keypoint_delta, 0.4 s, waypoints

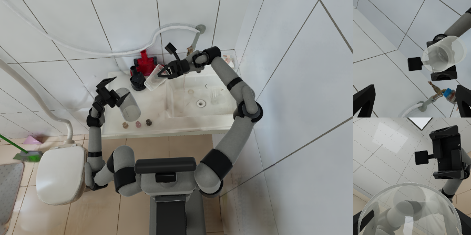R -91 636 540, -89 -5 -46, -32 78 54, 65. L -253 661 504, 83 -52 21, 55 70 -45, 80. Camera 1028, -2 88 47, 100 2 0

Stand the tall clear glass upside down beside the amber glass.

R425500516518475511525406458 L501499502501499496495494500
